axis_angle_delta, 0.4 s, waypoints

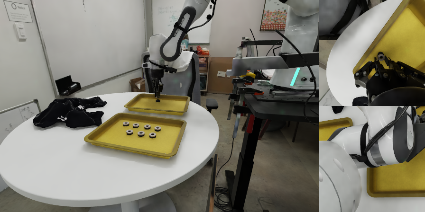R 635 -71 38, 0 0 -100, -57 82 0, 25. Camera 403 872 342, 21 -91 -36, -97 -22 -1

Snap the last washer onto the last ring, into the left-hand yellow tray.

position: 0.0 -0.1 -0.5; rotation: -0.64 0.76 -0.12 0.2; gripper: 0.0
